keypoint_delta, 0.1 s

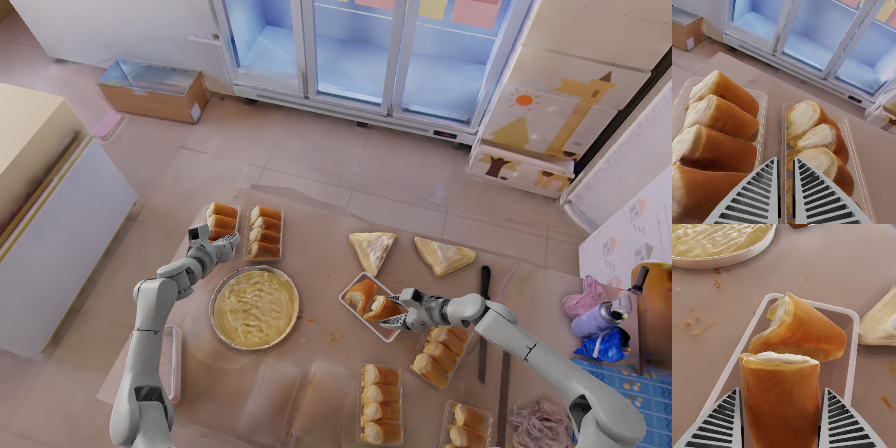R 156 1253 400, -57 78 26, 42 1 91, 74. L -331 1193 628, 21 67 71, 95 -32 2, 12. Camera 1294, 0 87 49, 100 0 0

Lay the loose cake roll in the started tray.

R500502499501501504497500496 L500500500504499500496502500
